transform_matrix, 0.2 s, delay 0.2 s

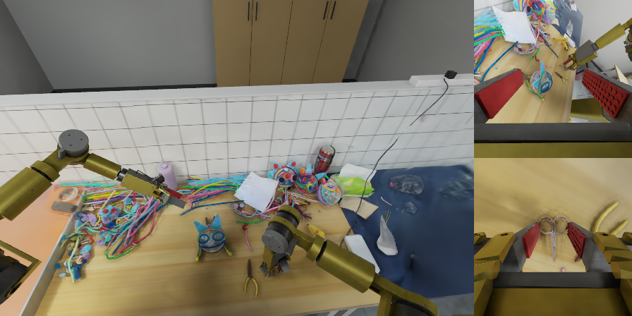R 395 -142 31, 0 0 -100, -48 88 -1, 44. L 533 176 255, -4 -81 -59, -76 -36 54, 83. Base. Camera 63 0 883, 74 -1 -67, -1 -100 1
right matrix: -0.877 -0.480 0.003 0.395 -0.480 0.877 -0.004 -0.142 -0.001 -0.005 -1.000 0.031; gripper: 0.044
left matrix: 0.646 -0.763 -0.038 0.533 -0.469 -0.357 -0.808 0.176 0.602 0.539 -0.588 0.255; gripper: 0.083
base: 0.000 0.000 0.000

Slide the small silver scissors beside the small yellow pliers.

right matrix: -0.988 -0.157 -0.001 0.370 -0.157 0.988 -0.007 -0.150 0.002 -0.007 -1.000 0.028; gripper: 0.040
left matrix: 0.646 -0.763 -0.037 0.533 -0.468 -0.357 -0.808 0.176 0.603 0.539 -0.588 0.255
